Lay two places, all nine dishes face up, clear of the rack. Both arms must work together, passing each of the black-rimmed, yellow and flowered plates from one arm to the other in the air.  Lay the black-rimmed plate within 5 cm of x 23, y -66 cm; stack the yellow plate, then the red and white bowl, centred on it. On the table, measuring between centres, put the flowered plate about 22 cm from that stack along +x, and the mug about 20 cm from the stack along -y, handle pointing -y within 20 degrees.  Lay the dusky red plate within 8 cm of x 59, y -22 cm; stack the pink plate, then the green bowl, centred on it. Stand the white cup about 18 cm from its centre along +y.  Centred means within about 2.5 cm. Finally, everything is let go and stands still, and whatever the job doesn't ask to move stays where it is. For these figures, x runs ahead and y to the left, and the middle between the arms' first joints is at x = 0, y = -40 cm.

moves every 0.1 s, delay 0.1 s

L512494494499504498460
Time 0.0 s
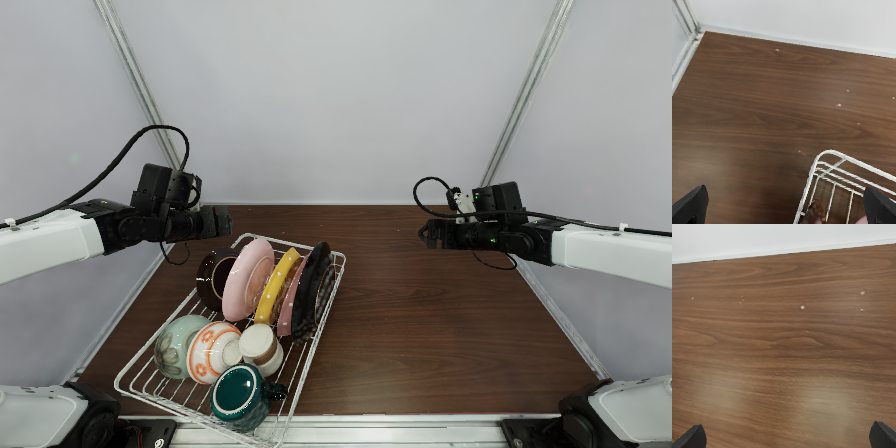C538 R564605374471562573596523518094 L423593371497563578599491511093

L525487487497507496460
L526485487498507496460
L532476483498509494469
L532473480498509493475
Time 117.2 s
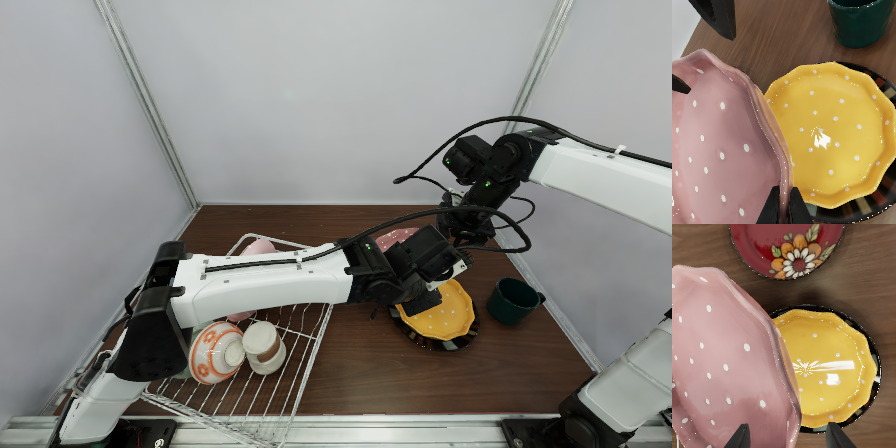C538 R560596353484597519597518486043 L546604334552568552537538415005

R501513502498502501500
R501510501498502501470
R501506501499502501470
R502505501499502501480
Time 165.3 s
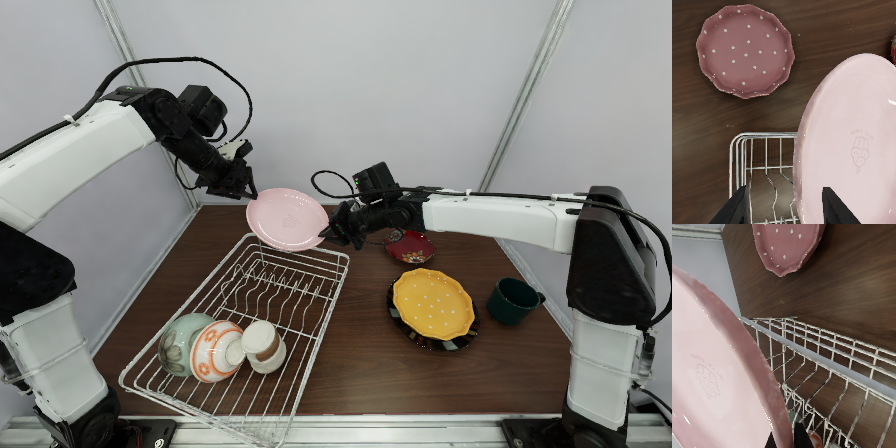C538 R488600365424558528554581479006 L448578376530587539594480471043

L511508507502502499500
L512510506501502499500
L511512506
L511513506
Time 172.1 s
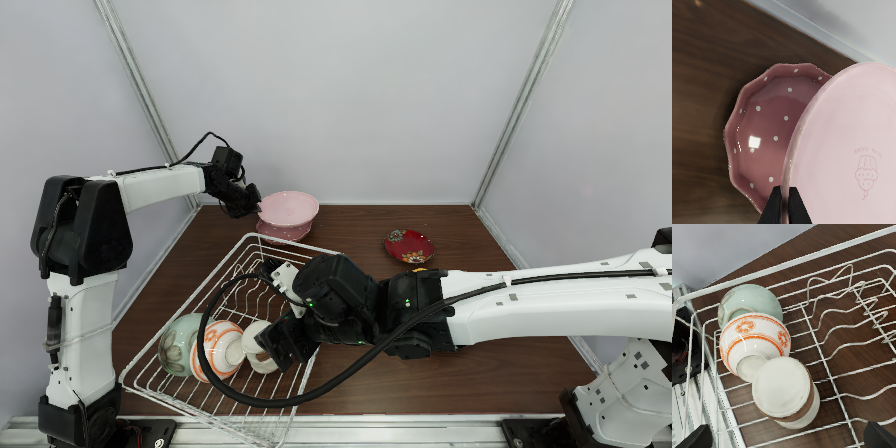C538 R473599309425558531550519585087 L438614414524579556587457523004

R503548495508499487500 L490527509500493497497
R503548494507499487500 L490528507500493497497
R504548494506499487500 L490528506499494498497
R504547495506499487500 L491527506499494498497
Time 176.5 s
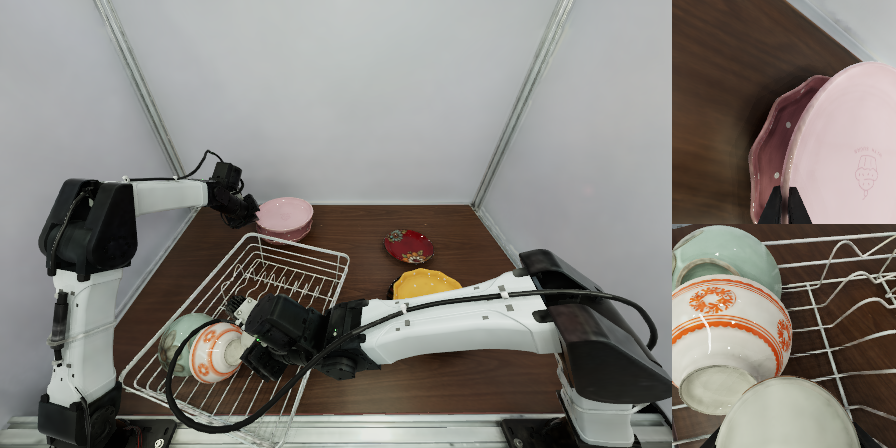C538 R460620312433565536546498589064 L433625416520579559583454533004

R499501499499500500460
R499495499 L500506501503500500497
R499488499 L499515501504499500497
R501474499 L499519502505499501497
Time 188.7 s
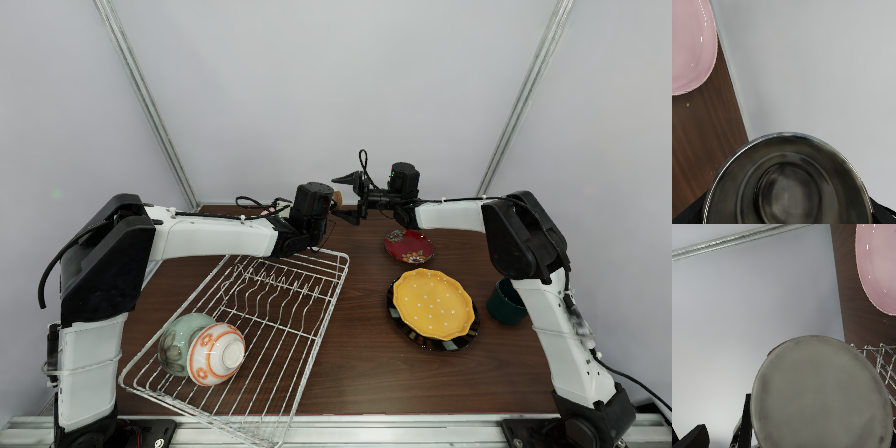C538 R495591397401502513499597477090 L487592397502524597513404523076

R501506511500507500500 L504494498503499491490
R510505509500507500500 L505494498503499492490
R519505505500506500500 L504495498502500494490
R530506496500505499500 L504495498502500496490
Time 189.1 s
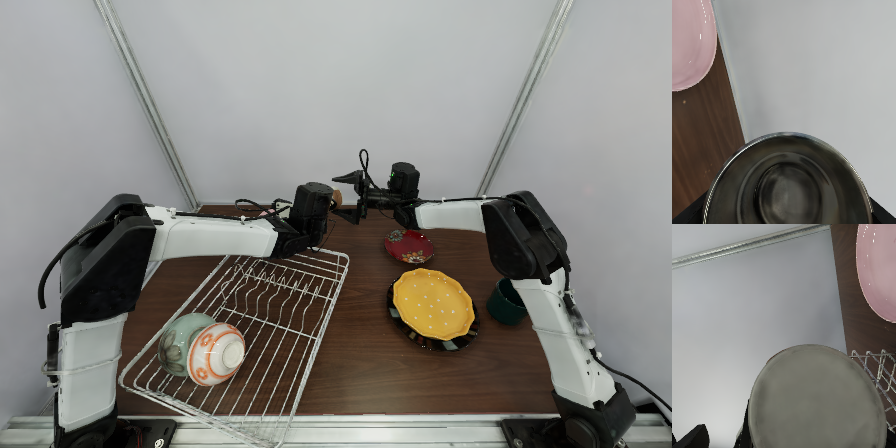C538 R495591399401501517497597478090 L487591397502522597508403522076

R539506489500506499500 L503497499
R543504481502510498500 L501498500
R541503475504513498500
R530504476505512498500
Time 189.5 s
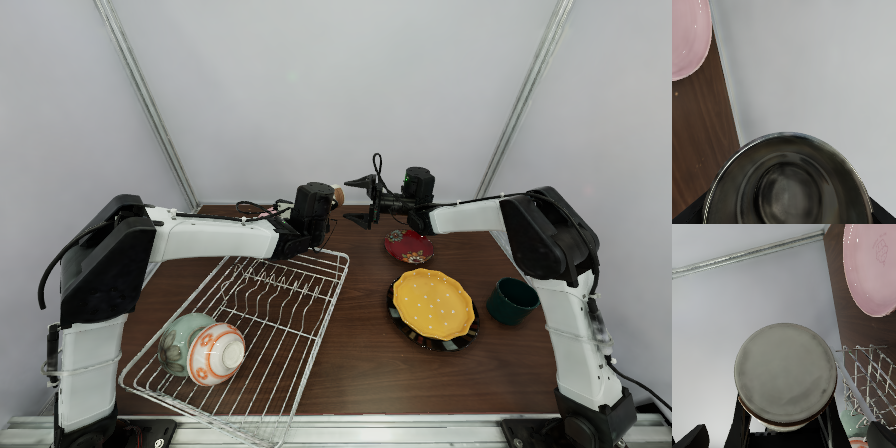C538 R506592393403504524498597477090 L488590396502521598505402521076

R521506475505512499460 L490502507496501508490
R517511477505513498460 L480502513493503514490
R516519472503514497466 L469503519489504520490
R514518470503515497492 L462500522487506524490
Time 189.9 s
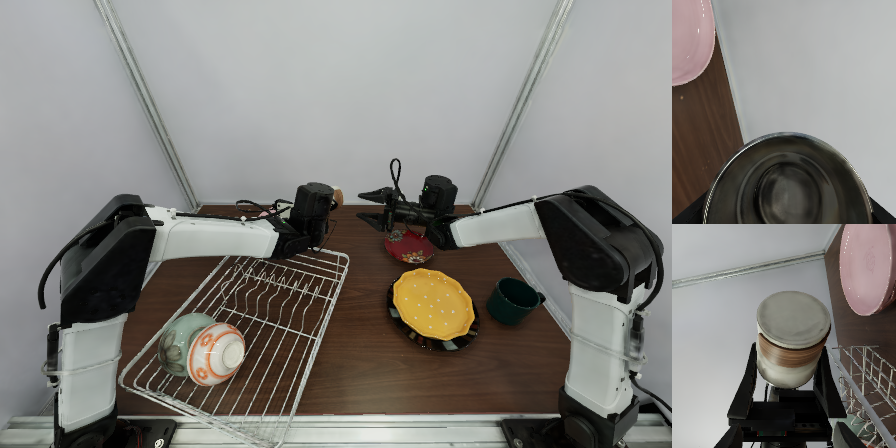C538 R513591386406504534497598481050 L486592397502524597510403523076

R509514469505515497495 L458493521486507525490
R507514469505515497500 L460486517486509524490
R507515470505516497500 L461482513486511523490
R507517471504516497500 L460482511486512523490
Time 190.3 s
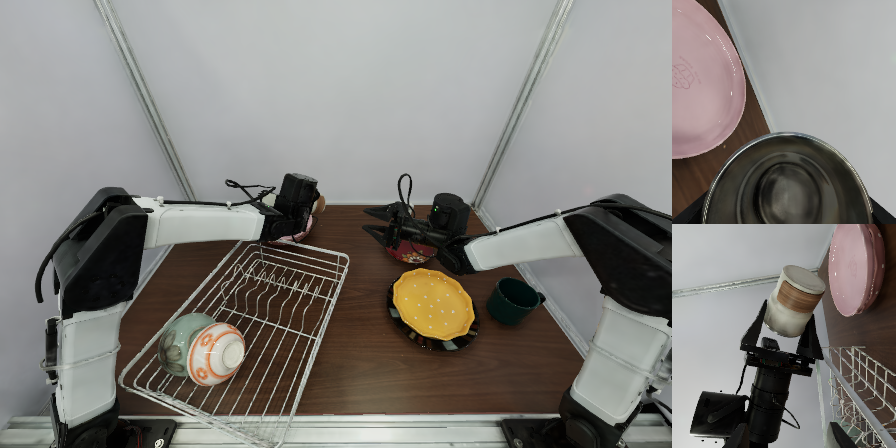C538 R515594375411505546498599485044 L473598405497538593532413537076

R506517472504517497500 L458486509485512523490
R505516473504517497500 L456489509485512523490
R505514483503514498500 L469489504489511517490
R506513484502514498500 L469490503489511517490
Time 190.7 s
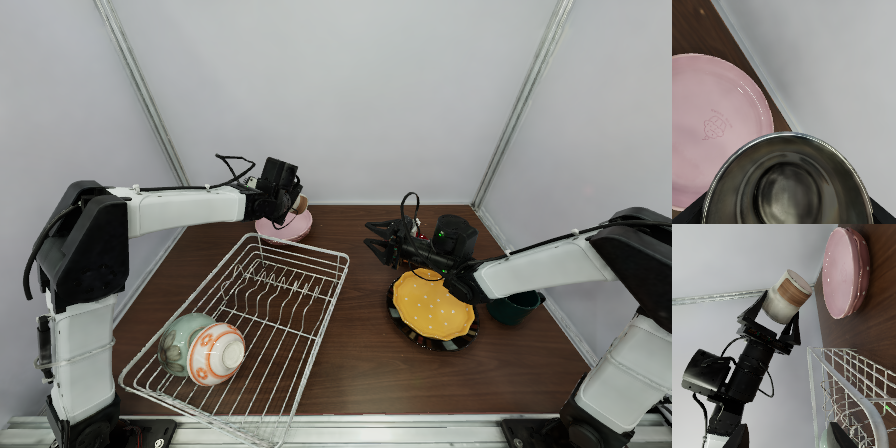C538 R515596364418505558499599490044 L458599410493551586553430547076

R507514484502515498500 L468490504489511517490
R507515484501512498500 L474486504491510514490
R504514480501512498500 L469487508492510514490
R506513482501513498500 L464494509490510516490
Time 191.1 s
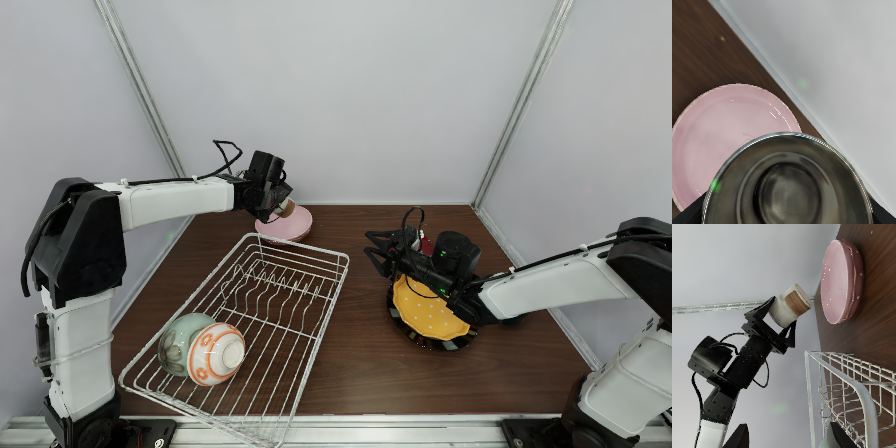C538 R515597360424504565499600492044 L451600411491557581564441549076

R507514484501512498500 L469498507491510514490
R506514480501512498500 L466502510490510515490
R509514481501514498500 L466509512489510516490
R509515481500513498500 L469511512489510516490
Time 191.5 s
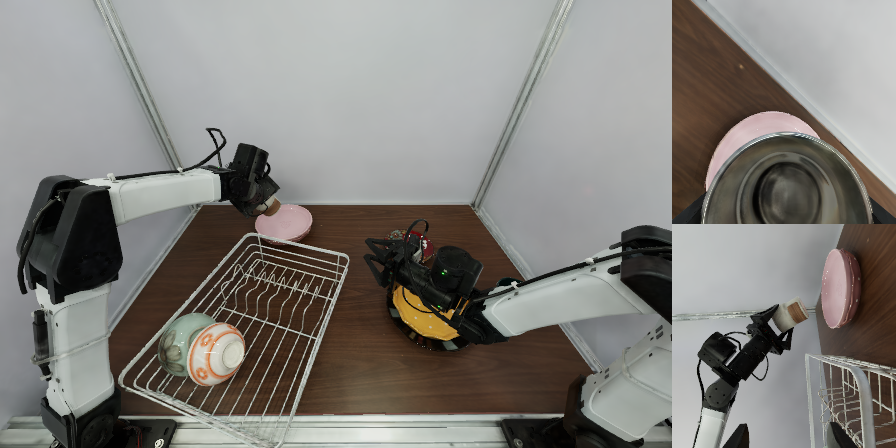C538 R515598353431502573498600495044 L439600414487562577575455549076

R509514479500513498500 L466516513489510517490
R511513481501514498500 L464520512488511517490
R512514481500513498500 L466519513489511516490
R513514481500513498500 L464519514489511516490
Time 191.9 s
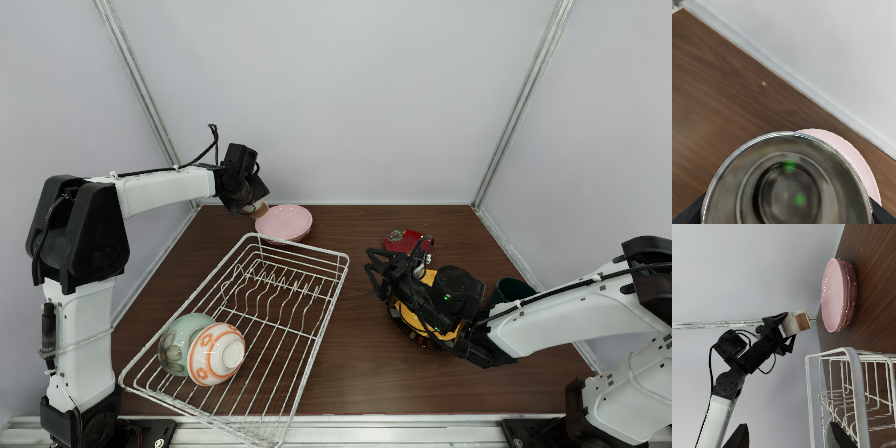C538 R515598347437501578497600497044 L430605418483566573582469548076

R514514484500512498500 L465517514490511515490
R514513486500511498500 L469516513490511514490
R513515489499509497500 L475512510492509512490
R513515490499508497500 L480509508493509510490
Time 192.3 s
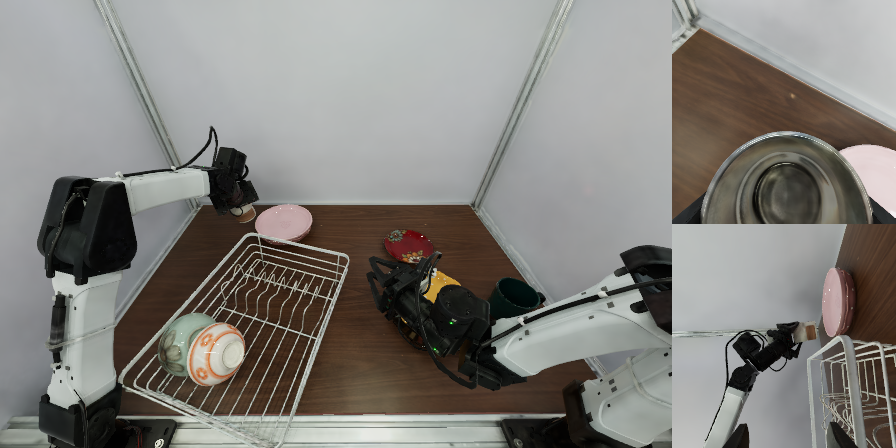C538 R516598341444499583496600499044 L419612422478569569588485544076

R512515490499507497500 L484507506494508508490
R511516490499506497500 L485506506494507506490
R509516491499505496500 L487505506495506505490
R509516493498505496500 L487505505495505504490
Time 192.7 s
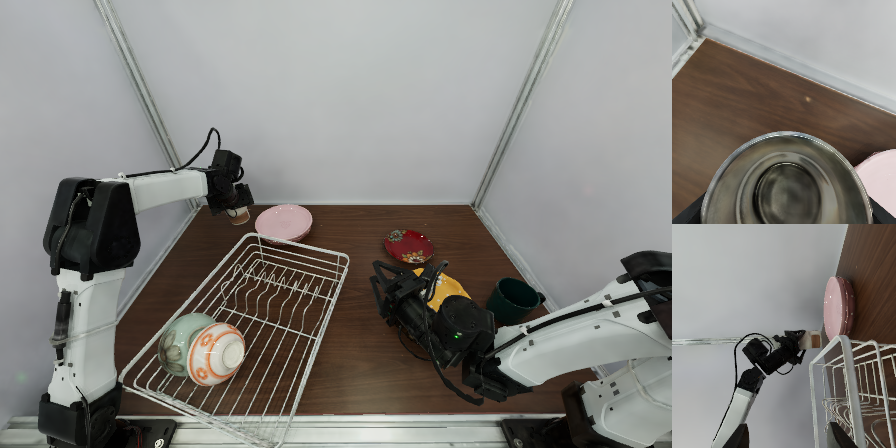C538 R518598338449497586494600500044 L413615423476570567592494540076

R508517493498504495500 L488504504495504504490
R508517493498504495500 L490503504496504503490
R507518493498503495500 L490503504496504503490
R507519493498503495500 L490504503496504503490
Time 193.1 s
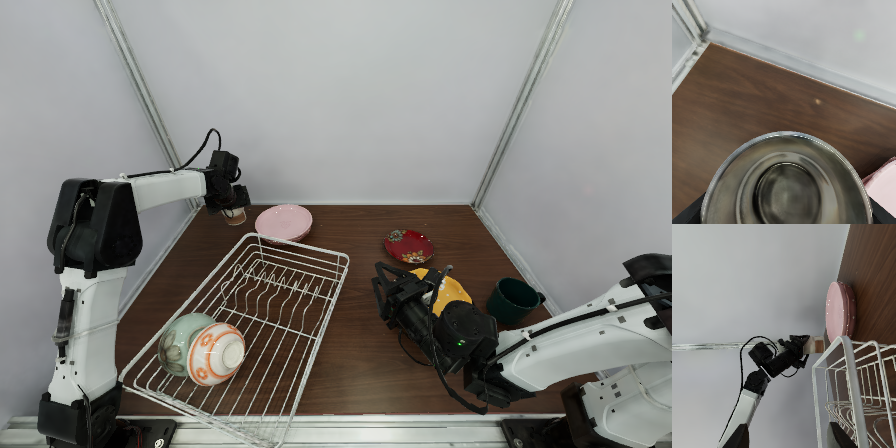C538 R519597337452497588493600500044 L411616424475571566592498538076

R506519495498502495500 L492503503497503502490
R506519496498501494500 L495501502497503501490
R505519497498500494500 L497499502498502500490
R505520497498500494500 L498498502
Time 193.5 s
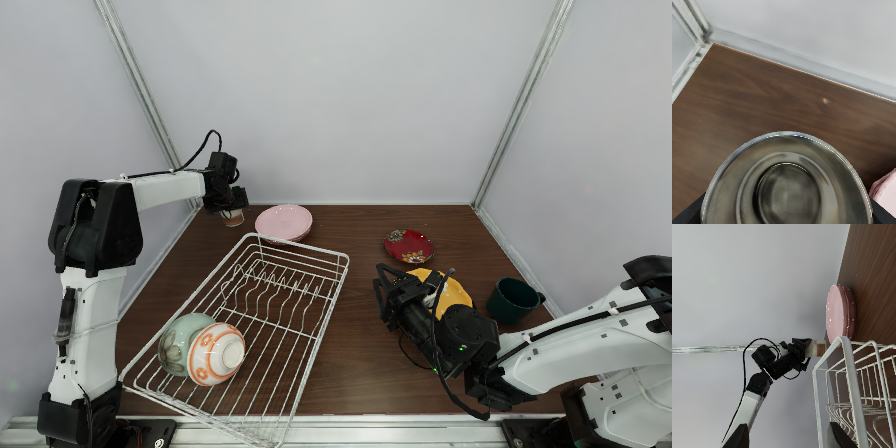C538 R519597337453497588493600500044 L409617424474572565593501537076

R504519497498500494500 L498498502
R503517498498500495500 L498499502
R501513498499500496500 L497501500
R499510499499500497500 L499503499
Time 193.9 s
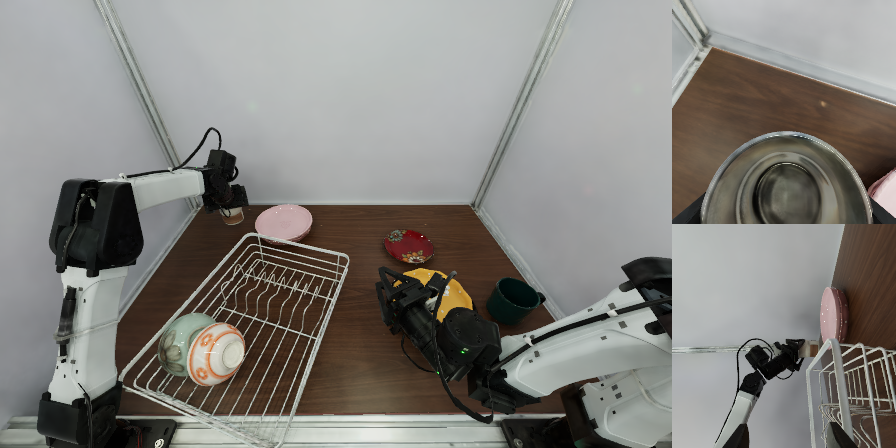C538 R521599336454499589496600499044 L409616425475572565593500536076

R499509499 L500503498
R499505500 L501502499
hold
hold
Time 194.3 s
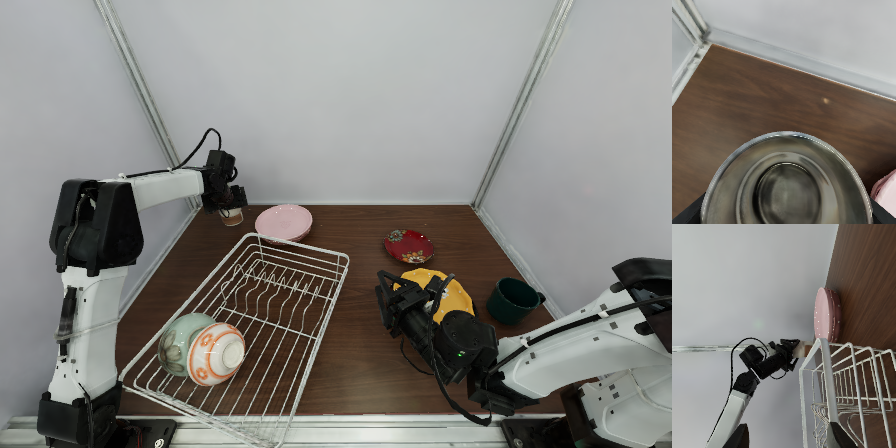C538 R521602336453500588498600498044 L409617425475573564593501536076

hold
L501509500
L500519500
L500526500
L500531500
L500528500
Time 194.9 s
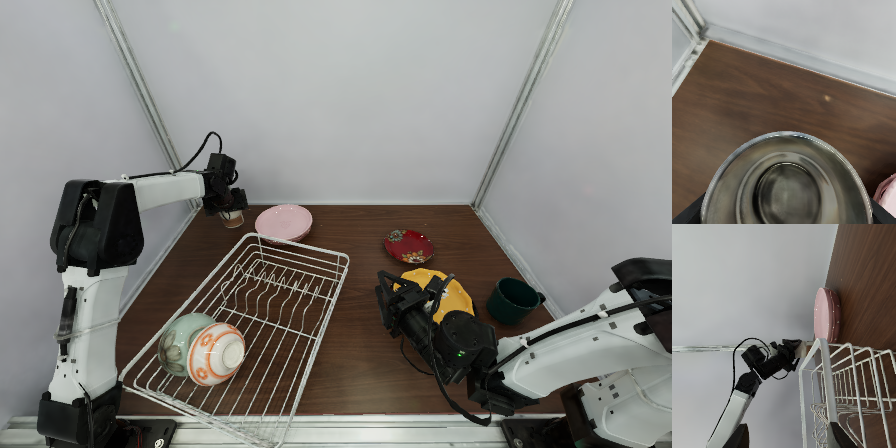C538 R521602336453500589498600498044 L409621425475573564593501536076

L500522502
L500512502502500500514
L500506502503500500508
L500504501502500500508
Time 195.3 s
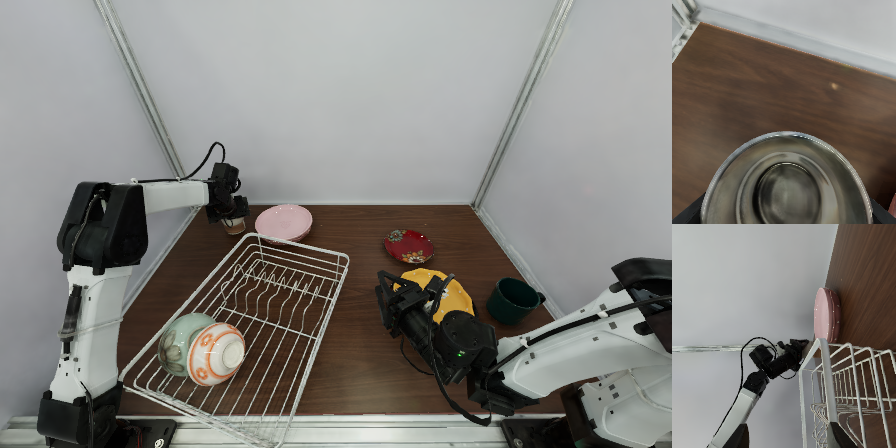C538 R521602336453500589498600498044 L409626425475573563593501536081

L500505499
L499506497
L499506496
L499506496
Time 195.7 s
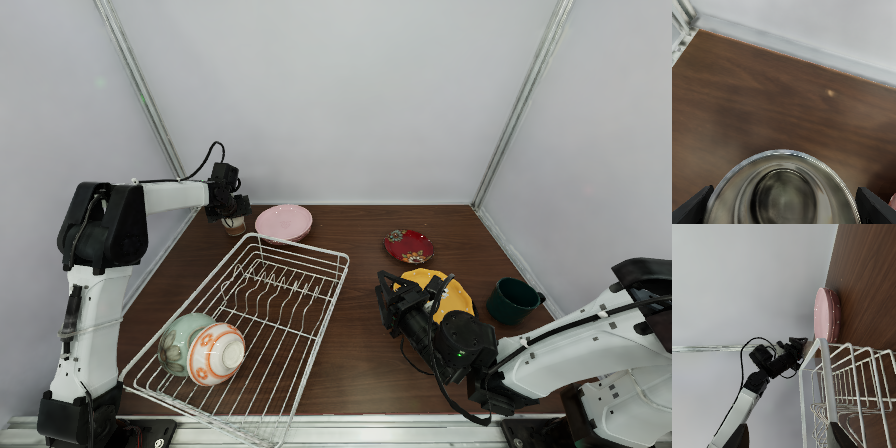C538 R521602336453500589498600498044 L409626426475572565593500536084

L499504497499500500509
L500500499500500500509
L500498500500500500506
hold
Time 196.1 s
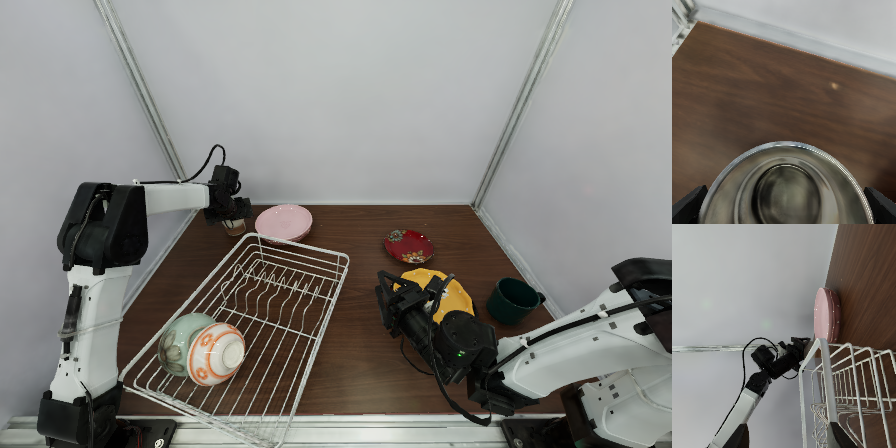C538 R521602336453500589498600498044 L409628425475573564593501535092

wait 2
L502492494
L505484488
L510475478500501501500
L514463472500502501500
L525450466500506503500
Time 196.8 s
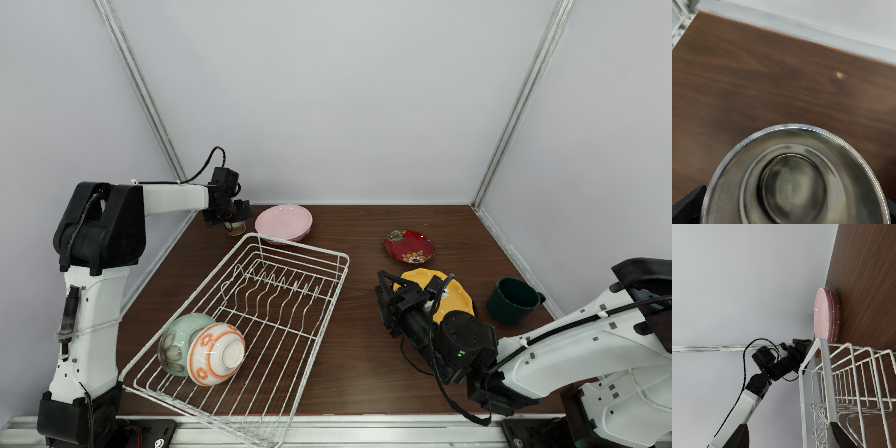C538 R521602336453500589498600498044 L409628420475575562594502535092

L532446463499509504500
L532455460497512506475
L530467459494513508475
L526476459492514509484
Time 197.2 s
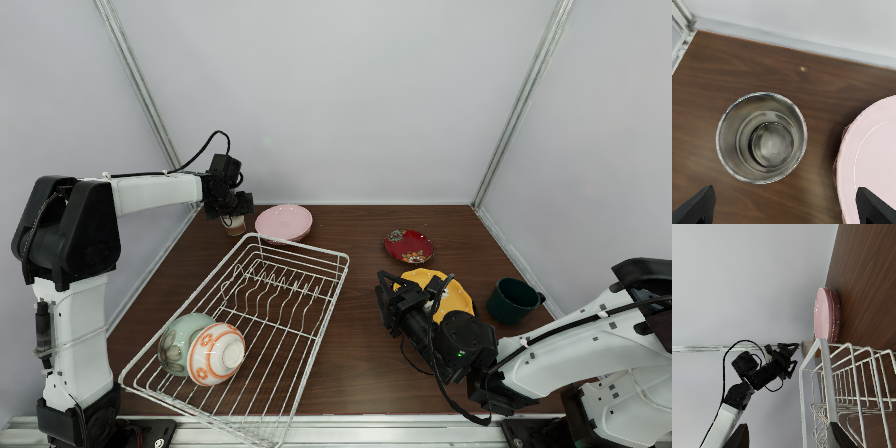C538 R521602336453500589498600498044 L419613412480573565597504525076

L516486469493510508500
L516486467493510508500
L517484465493511509500
L520480460493514509500
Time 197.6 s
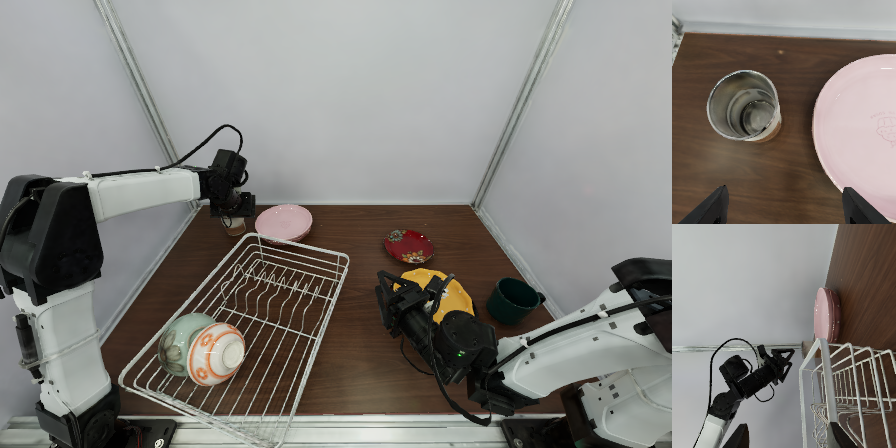C538 R521602336453500589498600498044 L426609404483576563599511513068

L523477456494516510500
L522476454494516510500
L519480455494516510500
L518484454493516510500
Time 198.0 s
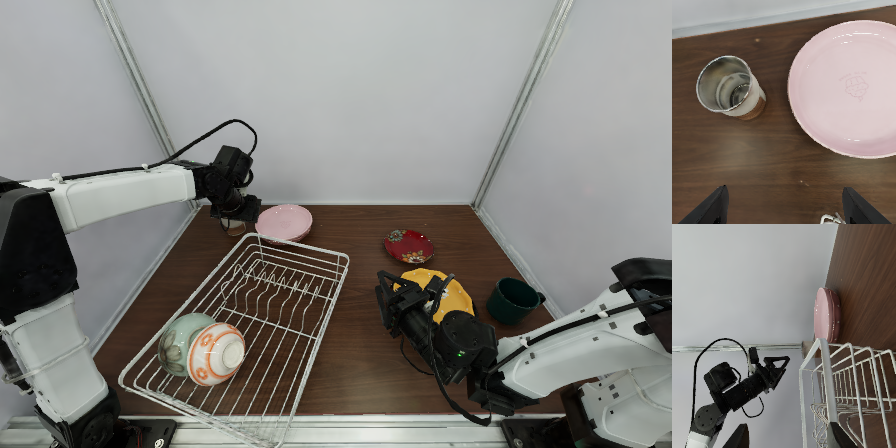C538 R521602336453500589498600498044 L434603393488578562598518497068

L516487452493516511500
L514489453493515511500
L513489452494516511500
L512490452494517511500
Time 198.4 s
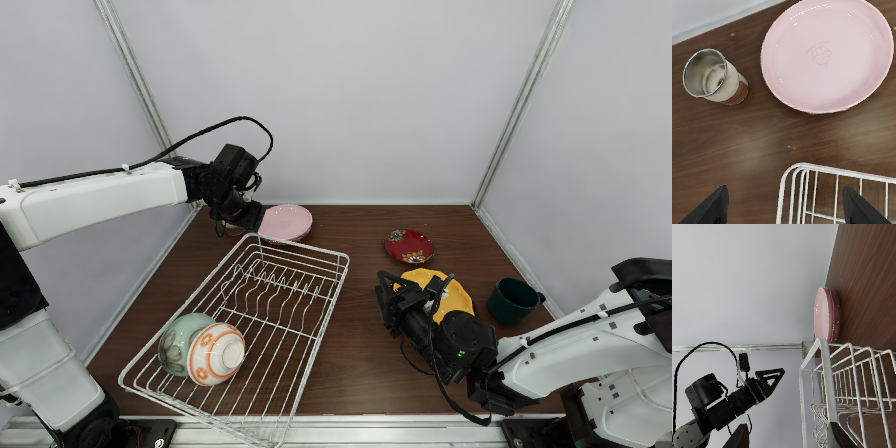C538 R521602336453500589498600498044 L441599381492580560595524480068

L510492454494516510500
L509493453495516510500
L509495452495517510500
L507498454495516510500
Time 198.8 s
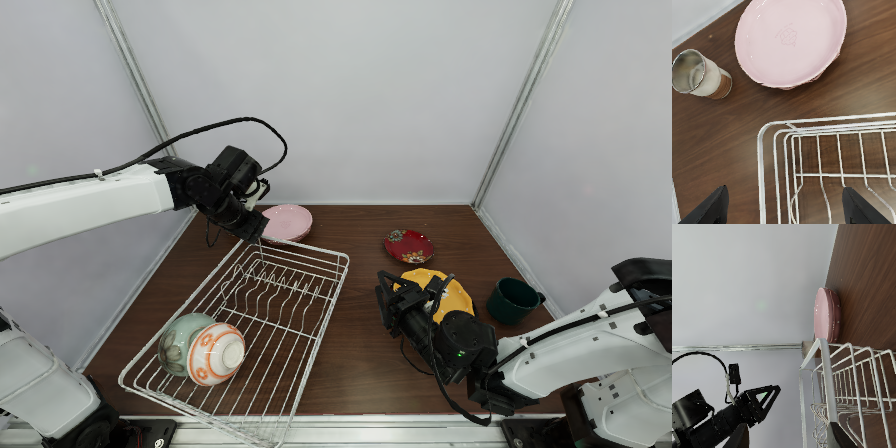C538 R521602336453500589498600498044 L446596368497582558588530463068

L507498453495517510500
L506500453495517511500
L504502456496516510500
L504503454496517510500
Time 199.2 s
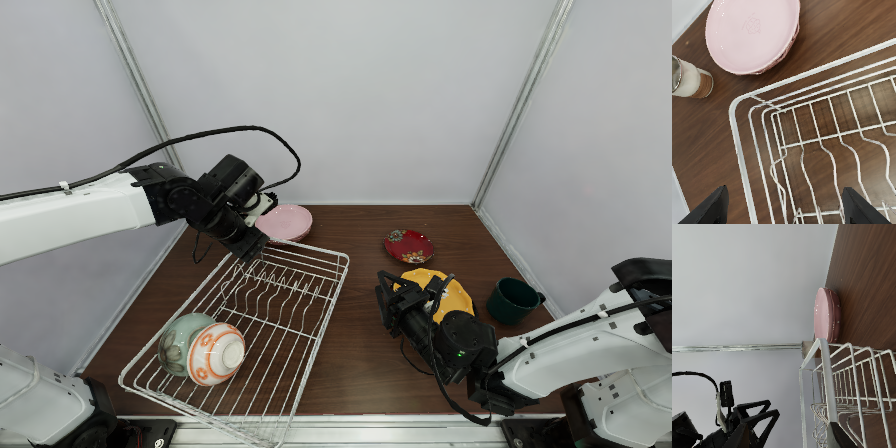C538 R521602336453500589498600498044 L451595355501583555578534447068

L502505454496517510500
L501505458497515510500
L500507457497517510500
L499508456497517511500
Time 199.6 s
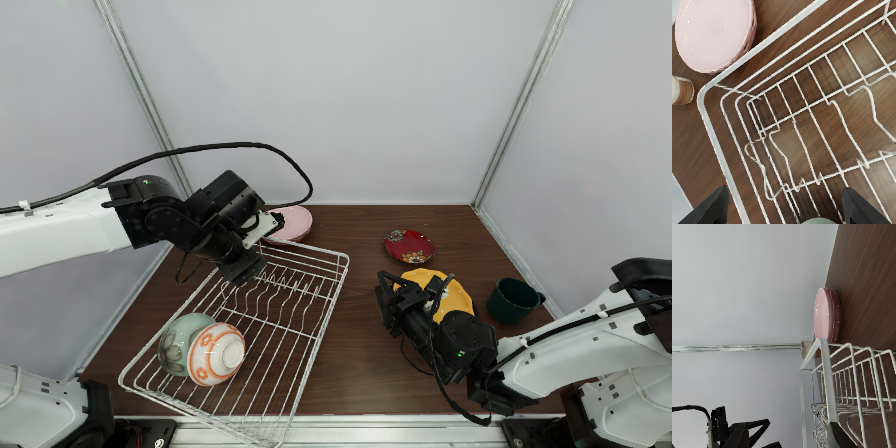C538 R521602336453500589498600498044 L454596340506585552563537432068

L497508461498515510500
L496509459498517510500
L495511459498518510500
L493511464498515510500
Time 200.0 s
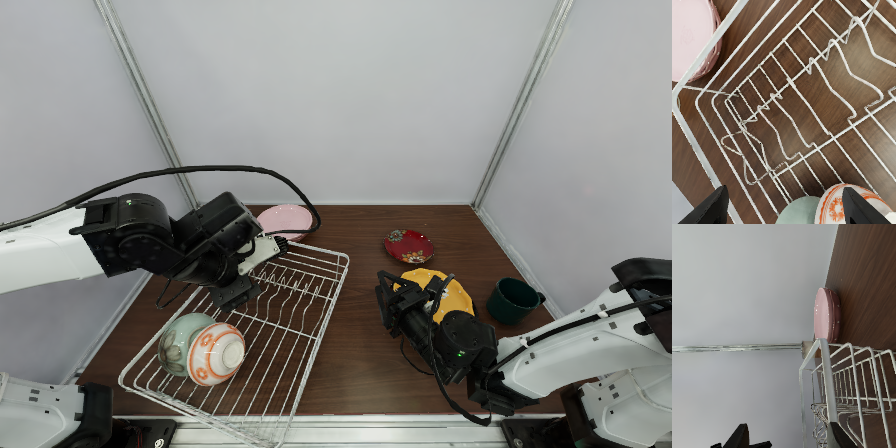C538 R521602336453500589498600498044 L455599328510586549547539421068

L493512462499517510500
L492514461499518510500
L491514466499515509500
L490513468500516509500
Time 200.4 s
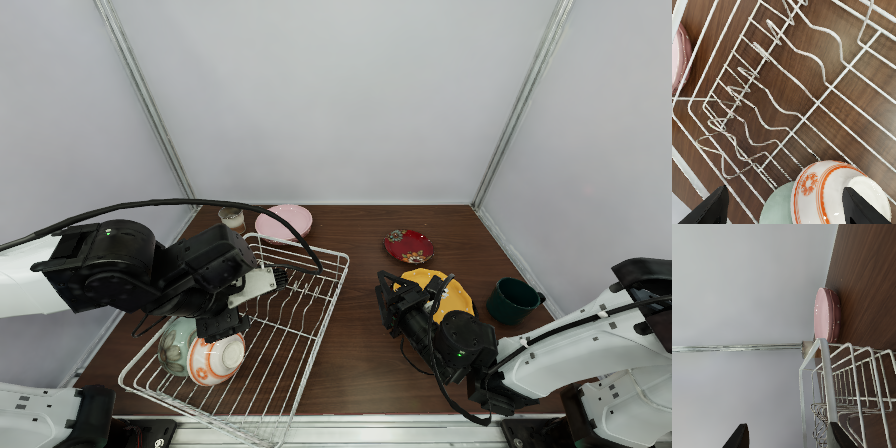C538 R521602336453500589498600498044 L456602318513588546531541414068

L489513472500514509500
L489515472500514509500
L490511479500511508500
L489509484501509507500
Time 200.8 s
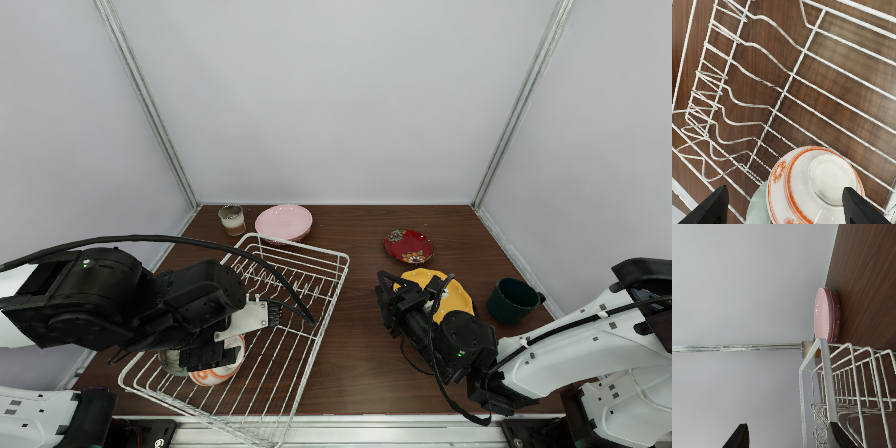C538 R521602336453500589498600498044 L455605309516588544515541410068

L489508487501508507500
L489509487501507507500
L489508488501506506500
L490507490501505506500
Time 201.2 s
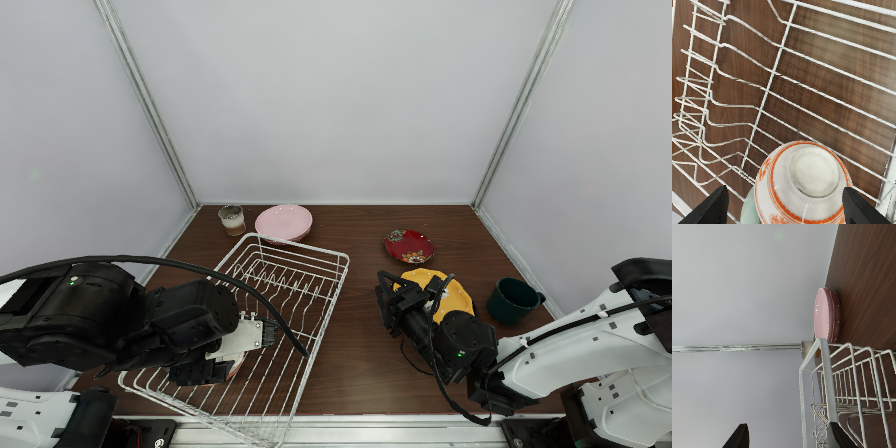C538 R521602336453500589498600498044 L454607304518589542507542409068

L489507491501505506500
L490506492501505506500
L489507492501505506500
L490505494501504506500
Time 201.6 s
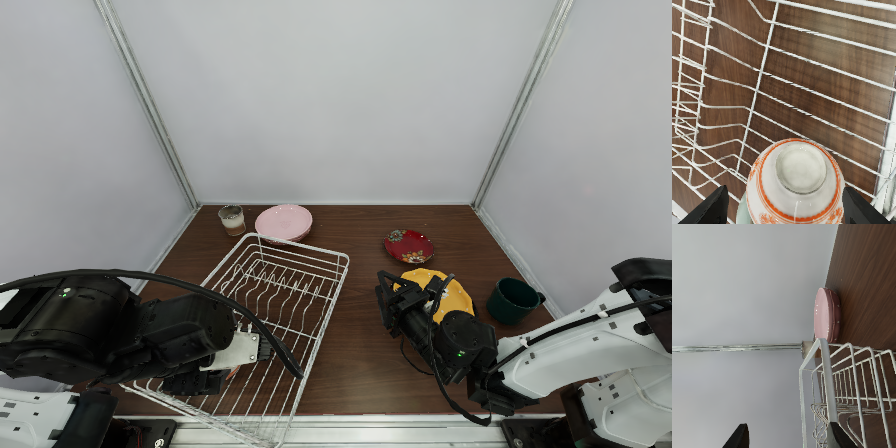C538 R521602336453500589498600498044 L453609301519589541501542409068

L491504496501503505500
L492503498501501505500
L492503499501501504500
L492503499501500504500
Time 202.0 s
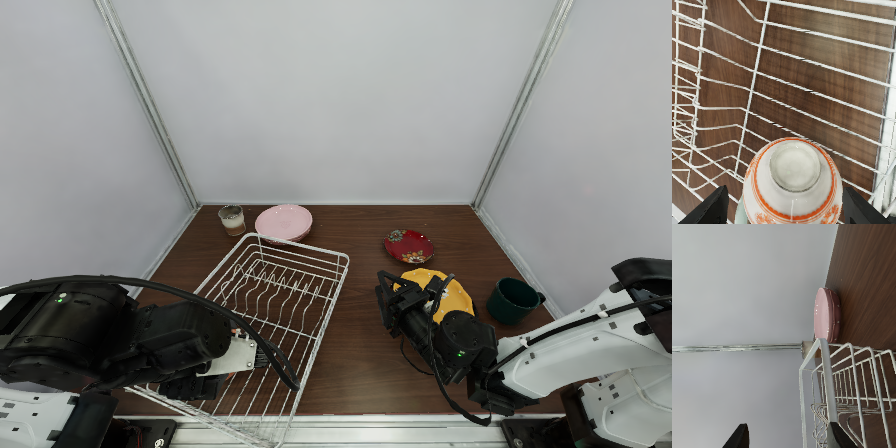C538 R521602336453500589498600498044 L453609301519589541499542409068

L492503499501500504500
L493502499501500504500
L494502500501500503500
L496501500
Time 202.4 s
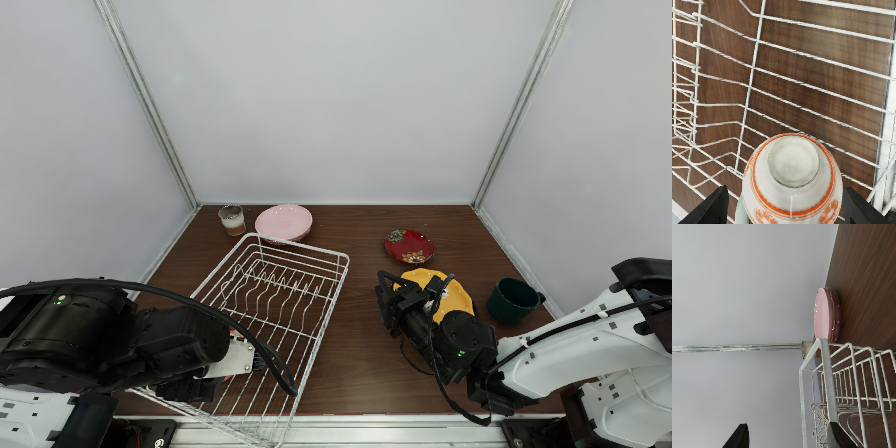C538 R521602336453500589498600499044 L451609300517589542497543410068

L498501500
hold
hold
hold
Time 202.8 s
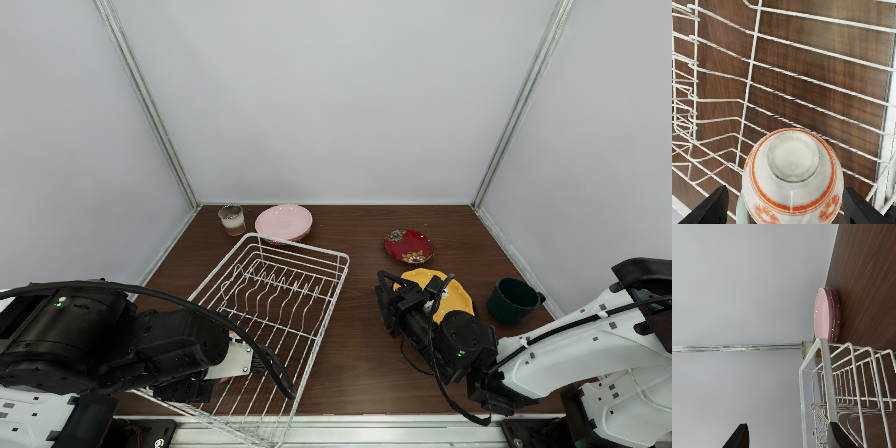C538 R521602336453500589498600499044 L450610300515589542496543410068

hold
L499503500499497499500
L497507500499495499500
L499515503499496499500
L502520507499497498500
L506521511500498497500
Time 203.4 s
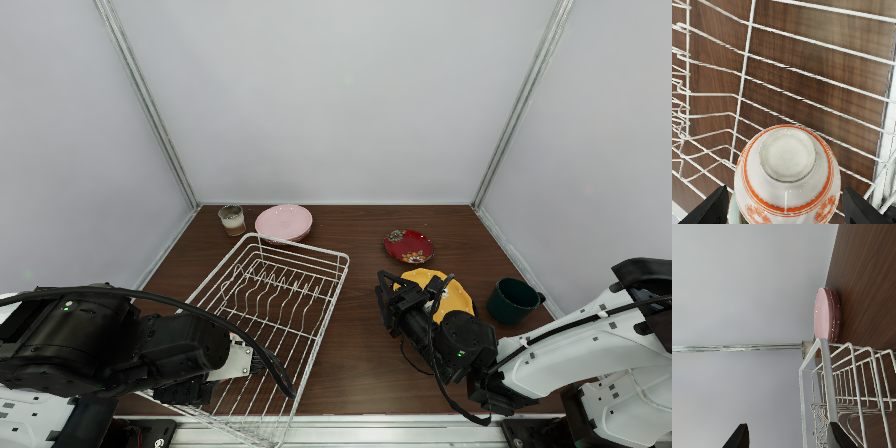C538 R521602336453500589498600499044 L449613300513590542497543410068

L510520513500499496500
L513517511500501496500
L514515509500502496500
L513513508499502497500
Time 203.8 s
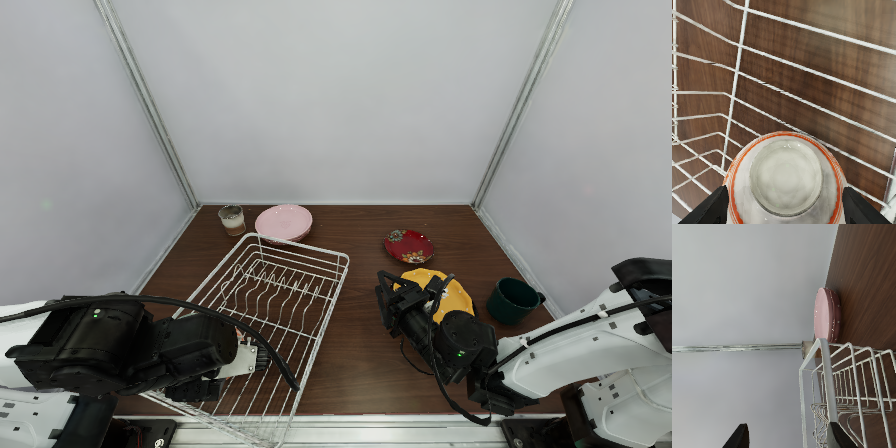C538 R521602336453500589498600499044 L448619303512590543500543410068

L512512507499502497500
L511508505499502497490
L509505502499502497490
L508502500498502497493
